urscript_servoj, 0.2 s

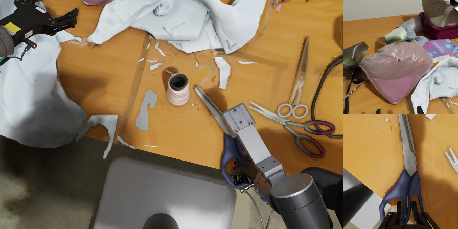R joints 91 55 -128 -133 113 29 -46, 260 -129 27, 20 16 -97, 63 -77 1, 18. L joints 8 19 -19 -117 1 53 -43, 465 305 129, 78 -26 -57, -31 -95 2, 70. Camera 214 9 764, 15 4 -99, 24 -97 -1
servoj([1.5844, 0.9639, -2.2421, -2.3154, 1.9798, 0.5122, -0.8104]) # right
rq_move(190) # right
servoj([0.1424, 0.3267, -0.3359, -2.0437, 0.0178, 0.9216, -0.7442]) # left
rq_move(0) # left

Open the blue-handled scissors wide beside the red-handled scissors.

servoj([1.5732, 1.0248, -2.2234, -2.3149, 1.8905, 0.5907, -0.7305]) # right
rq_move(255) # right
